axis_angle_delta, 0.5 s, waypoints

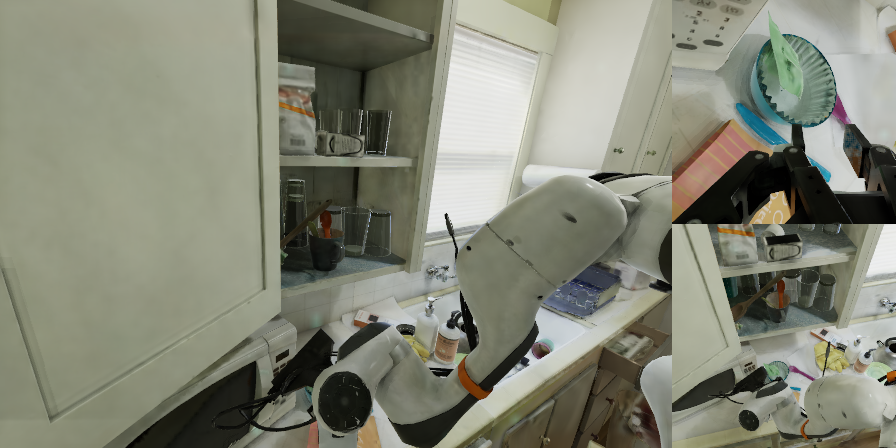R 576 171 135, 51 -51 -69, -15 -84 52, 32. Camera 228 572 688, 65 -71 -27, -73 -68 5

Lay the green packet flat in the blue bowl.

position: 3.0 1.5 -2.1; rotation: -0.72 0.01 0.70 19.5; gripper: 3.1
